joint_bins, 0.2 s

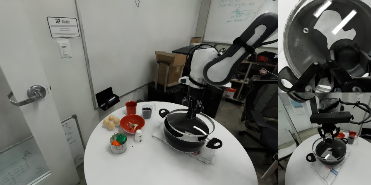R joints -28 44 14 -112 -18 151 -40, 574 -122 196, -5 5 -100, -62 78 6, 46. Camera 446 515 627, 53 -71 -46, -80 -61 1

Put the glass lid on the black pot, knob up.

130 128 128 128 128 128 130 16
